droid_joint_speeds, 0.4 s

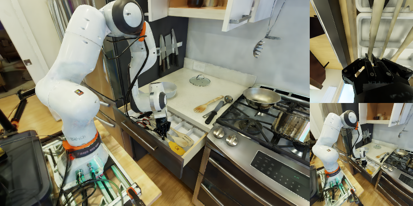R joints 16 38 -18 -140 -40 170 126, 401 -51 -89, -8 -29 -95, 99 6 -11, 17. Camera -47 -517 627, 52 63 -58, 76 -65 -3

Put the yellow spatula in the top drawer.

[0.02, 0.00, -0.02, -0.01, 0.01, 0.02, -0.02, 0.99]
